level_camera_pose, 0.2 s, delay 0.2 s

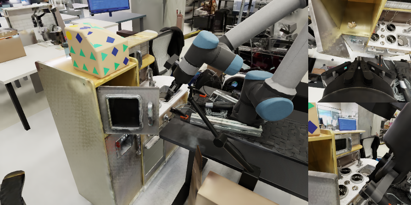R 62 450 746, -41 89 18, 42 1 91, 1. Camera 869, 0 54 84, 100 0 0
R515613437459589518542501591001

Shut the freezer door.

R515608429468593517550502587000
